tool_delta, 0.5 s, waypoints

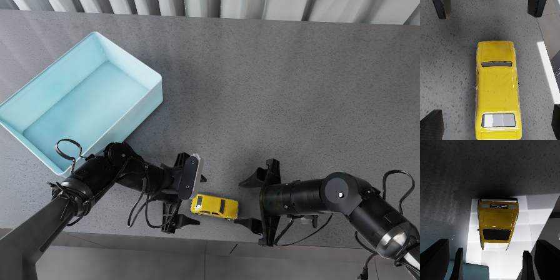R 69 618 143, -62 78 12, -16 2 -99, 70. L -27 639 155, 65 76 -11, -15 -2 -99, 88. Camera 686, 0 91 42, 100 0 0

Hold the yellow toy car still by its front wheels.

R510505508497504502501 L500501501500500499501
